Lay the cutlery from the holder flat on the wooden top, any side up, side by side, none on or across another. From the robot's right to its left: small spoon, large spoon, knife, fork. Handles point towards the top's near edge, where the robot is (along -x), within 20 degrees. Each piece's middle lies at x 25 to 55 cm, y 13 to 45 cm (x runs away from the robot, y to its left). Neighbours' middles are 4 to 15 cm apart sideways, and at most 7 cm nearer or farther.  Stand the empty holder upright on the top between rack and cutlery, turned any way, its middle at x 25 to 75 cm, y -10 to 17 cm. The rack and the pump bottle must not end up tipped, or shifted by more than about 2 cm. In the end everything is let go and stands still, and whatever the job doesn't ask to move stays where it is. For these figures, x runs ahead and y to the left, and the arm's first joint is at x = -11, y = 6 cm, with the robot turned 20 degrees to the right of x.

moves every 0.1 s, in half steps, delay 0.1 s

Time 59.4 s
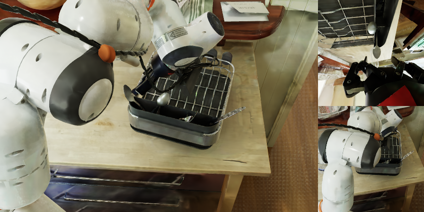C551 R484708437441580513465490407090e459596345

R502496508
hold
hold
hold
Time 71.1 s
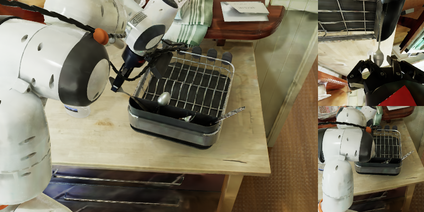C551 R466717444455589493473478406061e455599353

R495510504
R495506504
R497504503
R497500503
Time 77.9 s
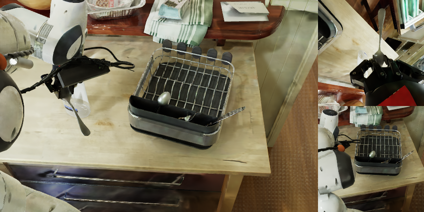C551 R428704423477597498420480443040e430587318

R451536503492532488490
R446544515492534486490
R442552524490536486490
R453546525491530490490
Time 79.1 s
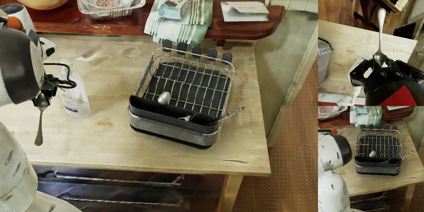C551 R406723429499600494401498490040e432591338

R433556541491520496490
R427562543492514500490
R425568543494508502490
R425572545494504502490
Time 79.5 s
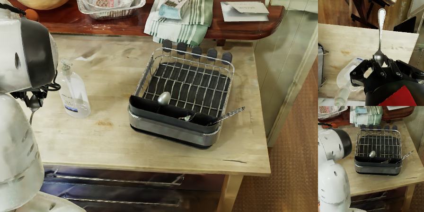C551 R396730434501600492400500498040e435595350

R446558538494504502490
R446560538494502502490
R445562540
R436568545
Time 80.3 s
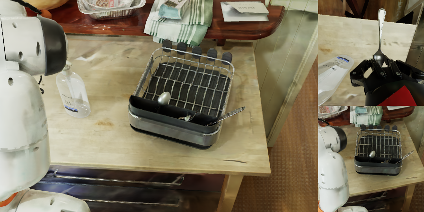C551 R380744442499600491400499499040e433607368

R475566523
R484562519
R494556514
R499552513
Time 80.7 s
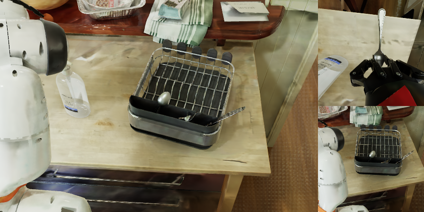C551 R376752444498599490400498499040e431612374

R501548510
R500544508
R500540508
R502538508
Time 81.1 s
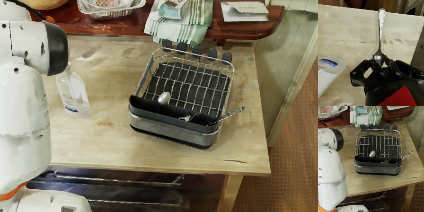C551 R376756444498599490400498499040e431615376

R502538508
R502538508
R502532506
R502526506
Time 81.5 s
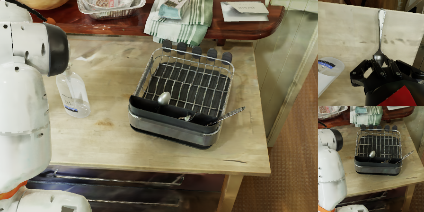C551 R376759444498599490400498499040e430617377

R502520506
R504518507
R504516507
R503516503
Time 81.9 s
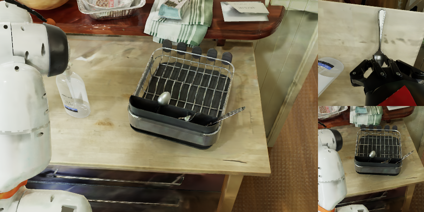C551 R376760444498599490400498499040e430618378

R501512502
R500506500
hold
R504498499
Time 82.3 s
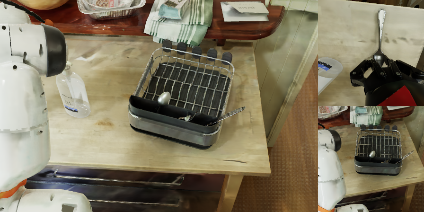C551 R376762445499599490400499499040e428619379

R504496499
R503496497
R503496497
R503496495
R503496495
R503496497
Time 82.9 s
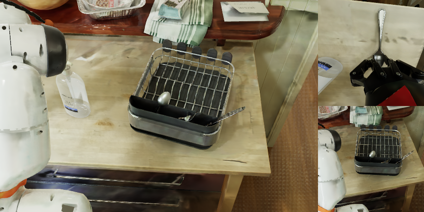C551 R376762445499599490400499499040e428619379

R501496498
R501496498
R501496498
R501496498500500500515
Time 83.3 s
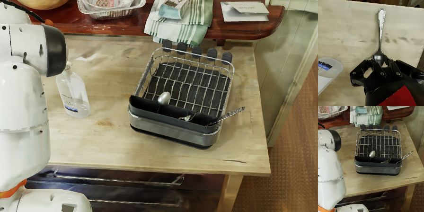C551 R377762445500599489400500499040e428619379

R499496498500500500515
R499496498500500500515
R499496498500500500508
hold
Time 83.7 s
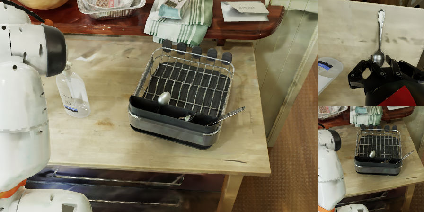C551 R377762445500599489400500499055e428619379

hold
R499502496
R499502496
R499502496
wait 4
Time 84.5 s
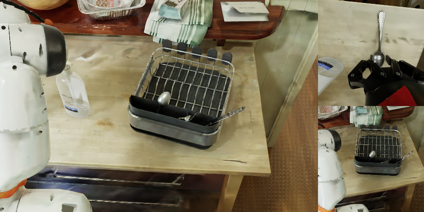C551 R377762445500599489400500499055e429618378

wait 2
R500468500
R500438500
R523404487500502500494
R548382470500502500494
R580378451505504503500
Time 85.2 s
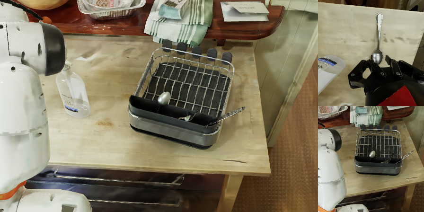C551 R377755445500599490400500500051e429615375

R603382437510508506500
R617392428515510508500
R622398429522512511500
R614414438524512510500
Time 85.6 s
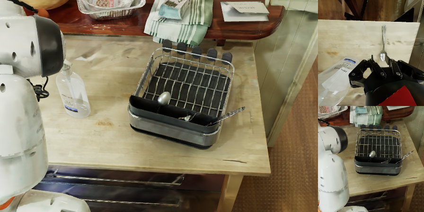C551 R389739439498600493400498506048e433601360

R604426449523510508500
R596436457522508506500
R565456474518504503500
R566462482518504503500
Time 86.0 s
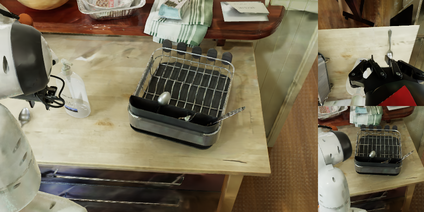C551 R404729432494600501401494513048e433592341

R572464489518506505500
R585462491519508509500
R572468497516506506500
R579468501518506505500
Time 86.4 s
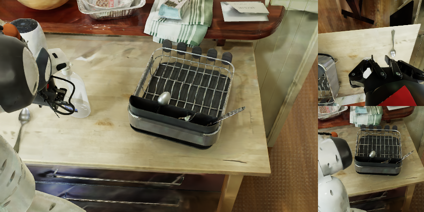C551 R413725428492599507402491517048e431589331

R582468503518506505500
R592468504520506505500
R574474505518504503500
R578474505518504503500
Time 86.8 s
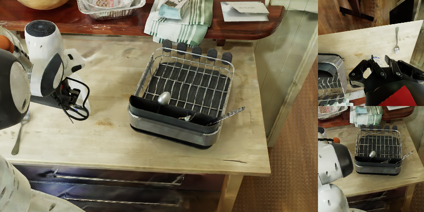C551 R424721427490599513403487521048e431588324

R582474504518506505500
R595472505520508505500
R578476505518506503500
R583476506517506502500
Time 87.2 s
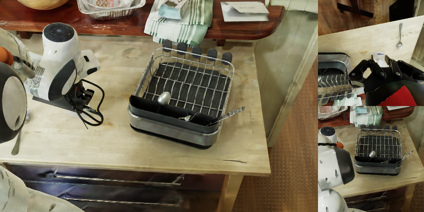C551 R435718426488598518404483525048e431587320

R585474506519506503500
R597472505519508503500
R580478505517506502500
R584476504517506502500
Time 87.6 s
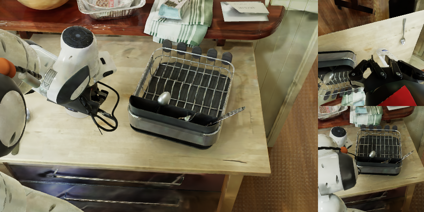C551 R446716426486596525406480528048e432587316

R586476505519508501500
R599472504519508503500
R582478504517506502500
R588476503517506502500
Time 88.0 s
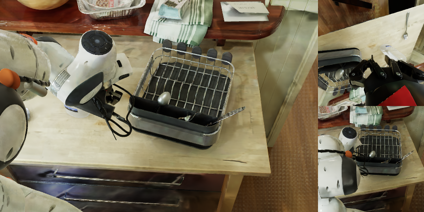C551 R456713426485594531408476531048e433587314

R590476502517508502500
R601472504519510501500
R582476504515506500500
R587474507515506500500
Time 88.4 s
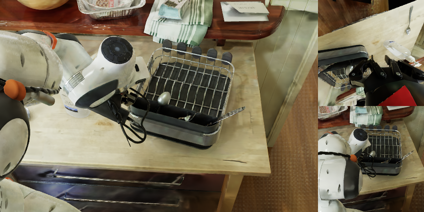C551 R467710424485592537410472534048e435587312

R591472508517508502500
R604470509518510503500
R585476508515506502500
R589476507513506503500
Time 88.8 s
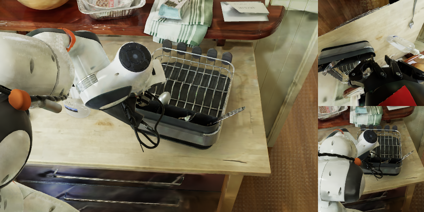C551 R478707424486589543412469537048e436587312

R591476508514506505500
R604474509516508504500
R588482509513506503500
R593484508513506503500
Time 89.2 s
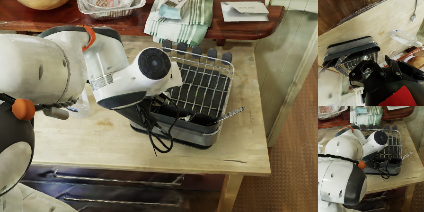C551 R488703423486586549415464539048e438587311

R591488508511506503500
R594486510511506503500
R591488508511506503500
R573494509509504502500
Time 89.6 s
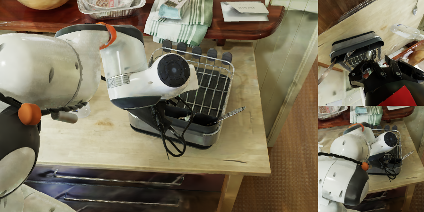C551 R498701422486583554418460540048e440587312

R559506517508502500500
R546516523508502500500
R540522526508502500500
R540524526506502498500
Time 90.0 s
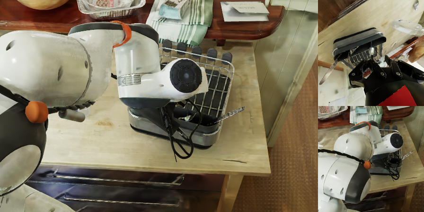C551 R503701424486580558420457541048e442587315

R542522524506502498500
R540520524505502496500
R540520524505502496500
R540520524505504496500
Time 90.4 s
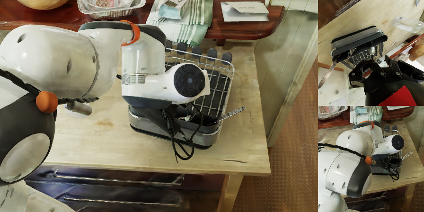C551 R504703425486579559420455541048e444588318

R537516521505502496500
R535512515503502495500
R534510511503502495500
R532506510503500495500
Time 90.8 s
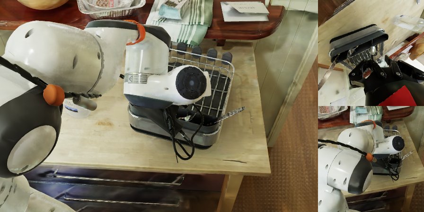C551 R505704427485578560421454541048e445588321

R531506508503500495500
R529506509503500495500
R527508507
R518508505
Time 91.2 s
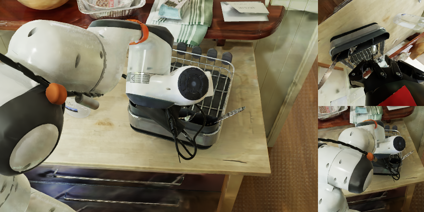C551 R508704427487578561421454540048e446588322

R509506504
R503502503
hold
R498496499
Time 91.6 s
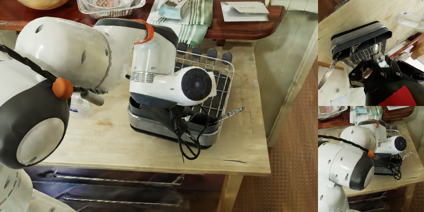C551 R509706428487578561420455540048e447588324

R497496497
R499496496
R499496496
R499496496
R497496497
R497496497
R499496496
R497498497
R497500497
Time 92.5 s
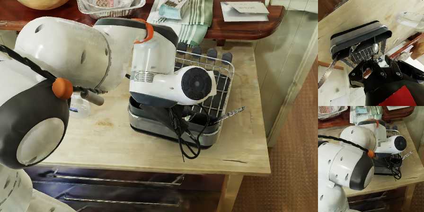C551 R509705429487578561420455540048e447588324

R496502495
R499502496
hold
hold
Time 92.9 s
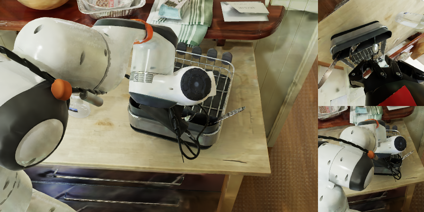C551 R509705428487578561420455540048e447588324

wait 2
R500522515
R500546531499502498500
R500566544
R501580549
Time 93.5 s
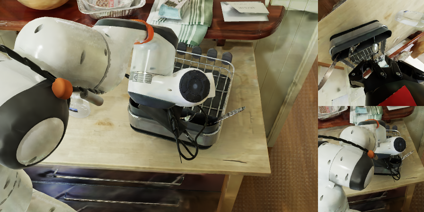C551 R509706429488577563422454541048e447589325

R505574548496498495500
R511564549496496495500
R513552546
R512542544
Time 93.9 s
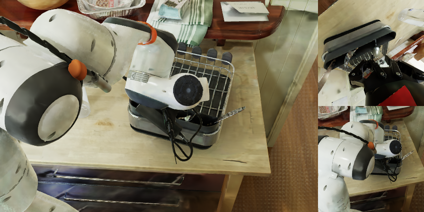C551 R507715433488578562422454542048e450590333

R513536538
R509532533499498496493
R507530527499498496493
R504530524499498496493
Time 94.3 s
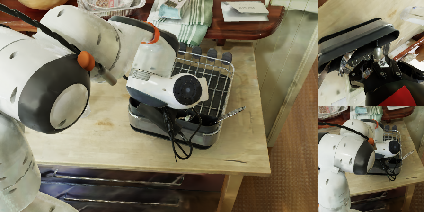C551 R507719436488578562422455542046e451592338

R503526520
R502522516
R503520510
R503516512
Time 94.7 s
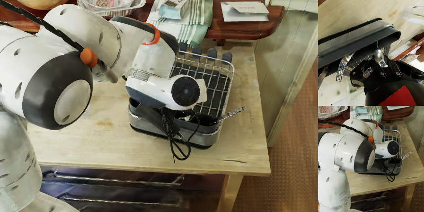C551 R506721437488578561422455543041e452593340

R505514511
R505514511
R505514511
R505514511
R505514511
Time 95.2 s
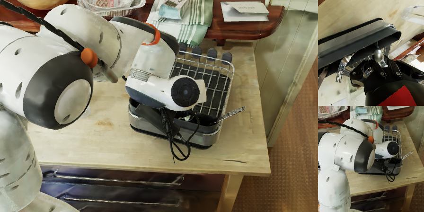C551 R506721437488578562422455543041e452593340

R505512511
R505508509
R504504507
R504500505
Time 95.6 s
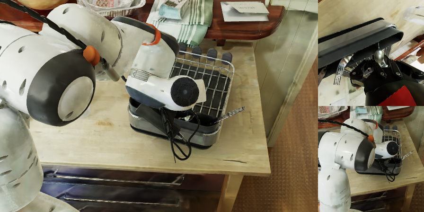C551 R506723438489578561421456542041e452593342

hold
hold
hold
hold
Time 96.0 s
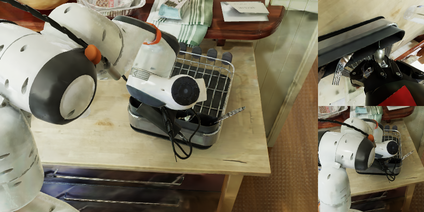C551 R507723439489578561420456542041e453594342

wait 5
R497498497
R496500495
R496500495502500499460
R496500495500500500460
R496500495500498500462
R496500495500498500469
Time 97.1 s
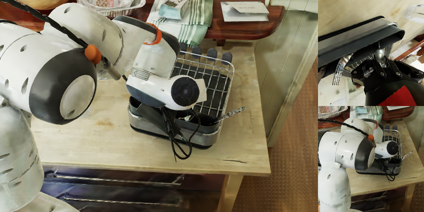C551 R507723439489578562421456542032e453594342

R496500495500498500469
R496500495500498500469
R496500495
R496500495
R496500495
R496500495
R499482496
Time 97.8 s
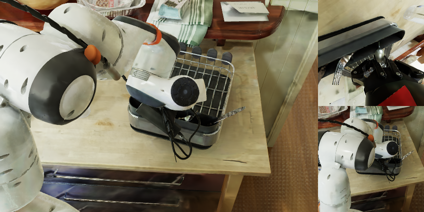C551 R507723438489578561420456541032e452594342

R502464499
R507430502
R511400503
R513368503
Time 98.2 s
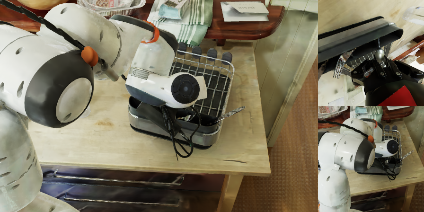C551 R507719438489578561419457540032e451592339

R511350501501504504490
R506340498502504506490
R499340496500504508490
R496388493500504508490
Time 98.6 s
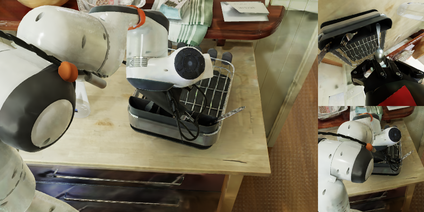C551 R510696440491578562418459540032e447589327

R496434493498502509490
R496476493496502507490
R496502495494502508490
R499508498494502508490
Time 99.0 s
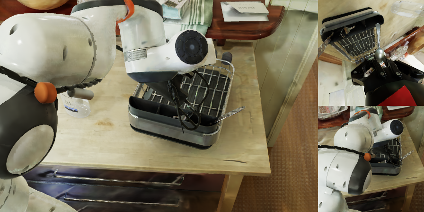C551 R509687439491577563419457540032e444588320

R500506500496502507490
R503502503495502505490
R505500505
R506498507
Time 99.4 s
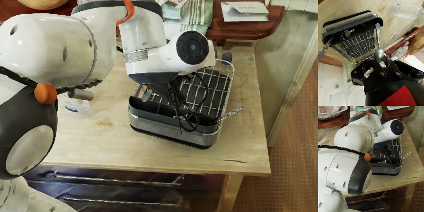C551 R509688438489578562420456541032e444588320

R505498509
R505498509
R504500505
R501500504
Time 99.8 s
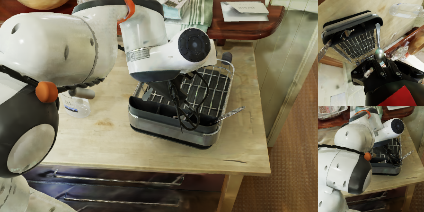C551 R509688439489578561421456542032e444588320

hold
hold
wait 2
R471510491493496498490
R444520486487492497490
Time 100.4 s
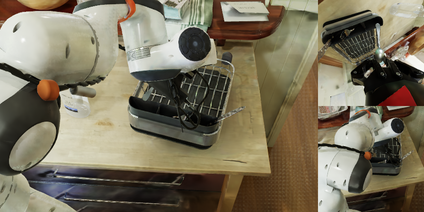C551 R509688439489578561420456542032e444588321

R435522483485490498490
R419526477482490497490
R412526468481488497490
R403526462478488496490
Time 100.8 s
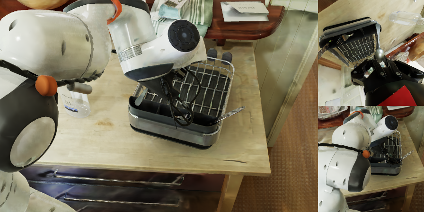C551 R501692439487584553418461541032e443588321

R425516467485492498490
R424514465485492498490
R423516463484490496490
R412522460481488497490
